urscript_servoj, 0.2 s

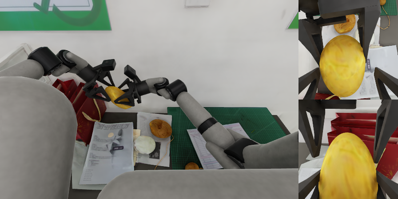R joints -11 0 -29 -93 -5 19 -68, 501 194 263, -11 96 -27, 99 10 -5, 65. L joints -26 68 -20 -111 15 13 -80, 496 219 288, -4 -57 -82, -100 4 2, 77. Torso joints 687. Base. Camera 62 58 685, 70 1 -71, 0 -100 -2
servoj([-0.1944, 0.0043, -0.5072, -1.6186, -0.0895, 0.3283, -1.1910]) # right
rq_move(70) # right
servoj([-0.4455, 1.1791, -0.3420, -1.9336, 0.2630, 0.2325, -1.3905]) # left
rq_move(36) # left
set_torso([0.687])
set_base([0.000, 0.000, 0.0000])

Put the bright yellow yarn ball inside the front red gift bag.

rq_move(84) # right
servoj([-0.4555, 1.1786, -0.3412, -1.9273, 0.2630, 0.2269, -1.3905]) # left
rq_move(61) # left
set_base([0.000, 0.000, -0.0001])
